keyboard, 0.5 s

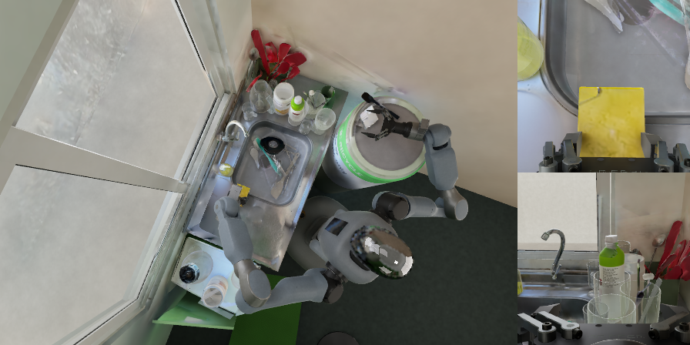R 451 1187 383, -93 24 28, 29 1 96, 103. L -118 1418 64, 10 97 22, 93 -1 -37, 61. Camera 1454, -1 99 13, 100 1 0

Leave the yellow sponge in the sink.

L> d58 f35 w82 x18
